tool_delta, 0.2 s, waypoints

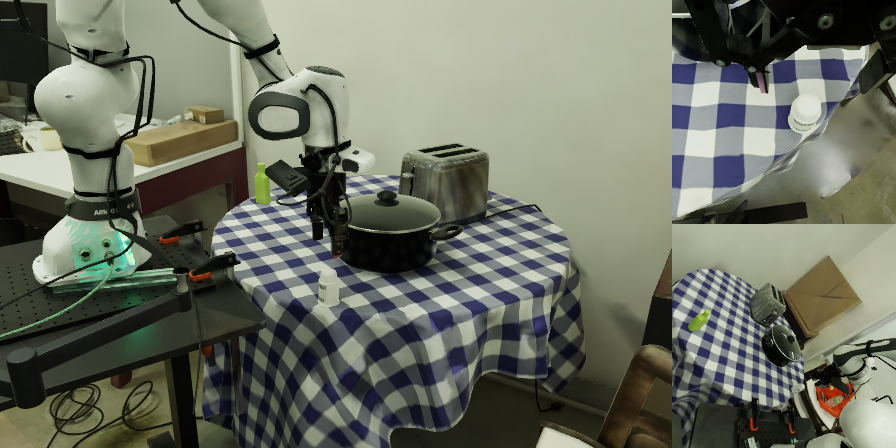R -17 490 1079, 0 100 0, 42 0 -91, 86. Camera 609, 0 38 93, 100 0 0

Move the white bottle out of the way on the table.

R499500553501500500484
